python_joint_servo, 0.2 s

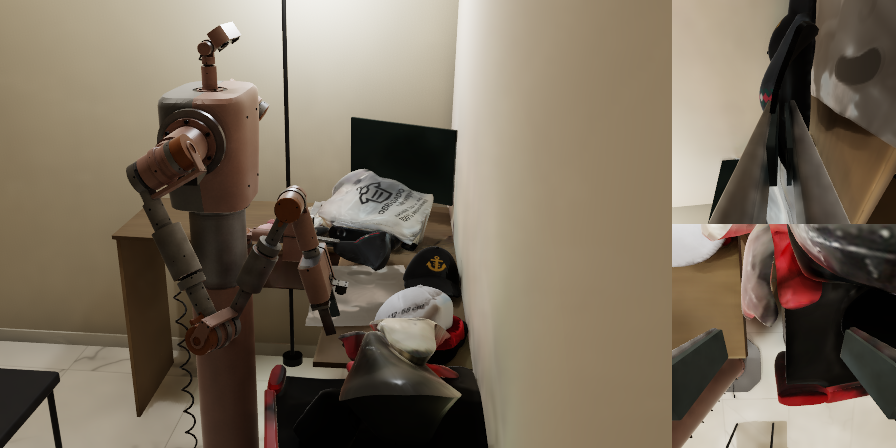R joints 120 -72 -80 -121 20 137 0, 370 -421 151, 27 -2 -96, 1 -100 2, 78. L joints -55 -78 151 -106 116 63 -9, 309 188 92, 100 0 -7, -7 0 -100, 4. Camera 528 -1772 873, -10 93 -34, 99 11 0
right.servo_j([2.101, -1.255, -1.398, -2.105, 0.347, 2.387, -0.007])
right.gripper.move(0.078)
left.servo_j([-0.967, -1.369, 2.642, -1.853, 2.023, 1.105, -0.162])
left.gripper.move(0.004)

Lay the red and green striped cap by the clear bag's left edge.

left.servo_j([-0.967, -1.374, 2.642, -1.846, 2.026, 1.108, -0.162])
left.gripper.move(0.000)
